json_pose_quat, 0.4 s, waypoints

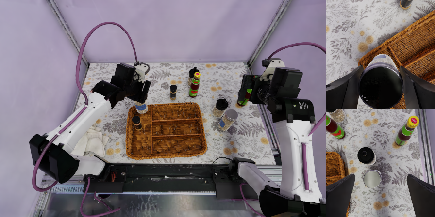R 271 -336 304, 80 -8 -59, -10 -99 0, 85. L 327 132 224, 63 -33 -71, -47 -88 -1, 58. Camera -121 12 855, 50 2 -86, 1 -100 -2
{"right": {"position": [0.271, -0.336, 0.304], "rotation": [0.024, 0.891, -0.045, 0.451], "gripper": 0.085}, "left": {"position": [0.327, 0.132, 0.224], "rotation": [0.089, 0.896, -0.227, 0.372], "gripper": 0.058}}

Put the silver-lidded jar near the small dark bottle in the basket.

{"right": {"rotation": [0.024, 0.892, -0.045, 0.450]}, "left": {"position": [0.319, 0.129, 0.175], "rotation": [0.089, 0.897, -0.231, 0.367], "gripper": 0.043}}
